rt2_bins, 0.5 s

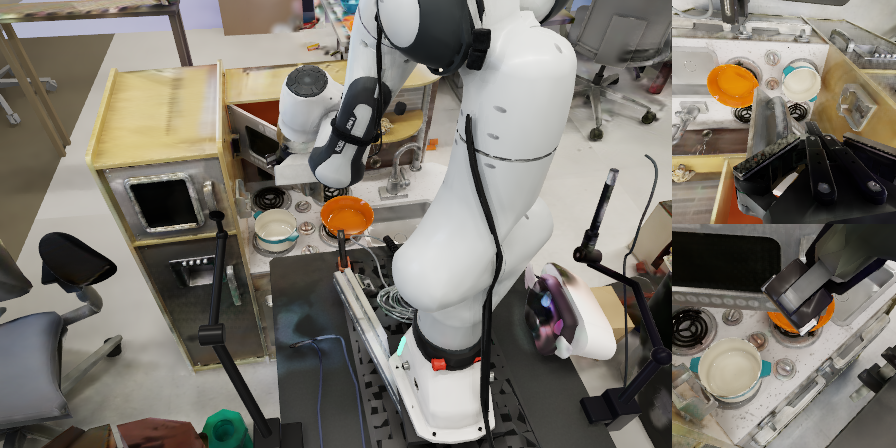R 432 249 430, 37 11 -92, -13 99 7, 1. Camera -404 236 1169, 67 -7 -74, -10 -99 0

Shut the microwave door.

0 128 128 128 128 128 128 250
